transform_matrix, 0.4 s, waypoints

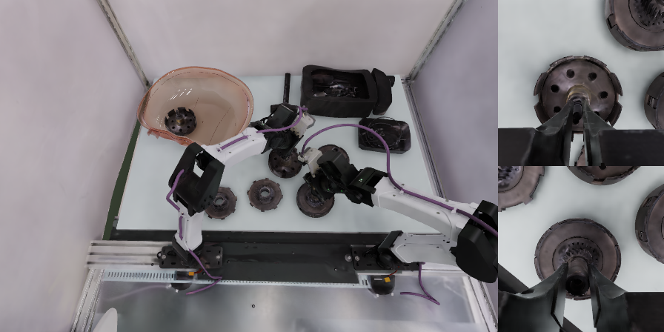R 205 -97 91, 42 41 -81, 71 -70 1, 24. L 352 -16 90, 36 -48 -80, -78 -63 2, 9. Camera -156 64 950, 46 6 -88, 2 -100 -6
right matrix: 0.566 0.710 0.420 0.205 0.580 -0.704 0.409 -0.097 0.586 0.012 -0.810 0.091; gripper: 0.024
left matrix: 0.508 -0.780 0.364 0.352 -0.619 -0.625 -0.476 -0.016 0.599 0.016 -0.801 0.090; gripper: 0.009

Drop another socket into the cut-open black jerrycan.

right matrix: 0.566 0.714 0.411 0.204 0.584 -0.700 0.412 -0.096 0.582 0.007 -0.813 0.123; gripper: 0.000
left matrix: 0.499 -0.780 0.377 0.354 -0.610 -0.625 -0.487 -0.019 0.616 0.013 -0.787 0.158; gripper: 0.000
